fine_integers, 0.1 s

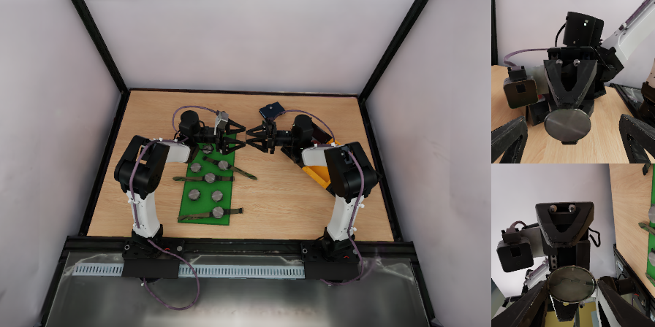R 347 -15 202, 1 100 -1, -22 -1 -98, 39. L 344 11 210, -1 -100 0, -98 1 21, 76. Camera -203 19 972, 50 -2 -87, 1 -100 3
34747,-1464,20177,-15713,1787,1671,3876,34445,1087,20993,13002,-10533,10425,7556

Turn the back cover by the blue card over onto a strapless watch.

34755,-1474,20175,-15713,1789,1672,3266,34704,808,20491,13219,-10362,10360,7586
